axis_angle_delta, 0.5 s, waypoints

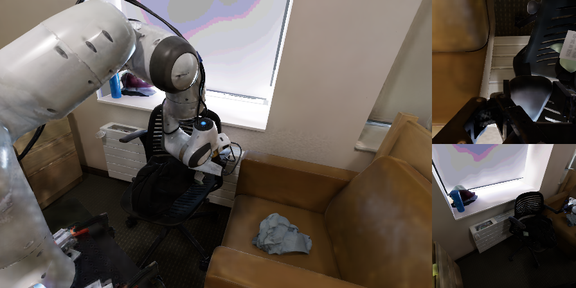R 701 78 -72, 48 16 -86, -33 94 -1, 51. Camera 20 -416 523, 71 52 -48, 62 -78 8

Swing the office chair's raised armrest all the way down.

position: -0.6 0.0 -1.9; rotation: 0.66 -0.15 -0.74 1.8; gripper: 1.1
